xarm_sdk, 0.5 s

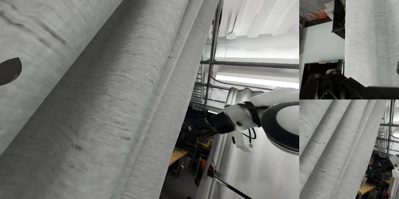R 446 -120 509, 75 -19 -63, 23 97 -1, 88. Camera 309 377 484, 66 -73 20, -73 -55 41
arm.set_servo_cartesian([446.4, -119.9, 509.0, -178.8, 51.0, 167.4])
arm.set_gripper_position(850)

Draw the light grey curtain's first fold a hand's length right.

arm.set_servo_cartesian([460.0, -129.5, 518.9, -178.8, 55.4, 164.9])
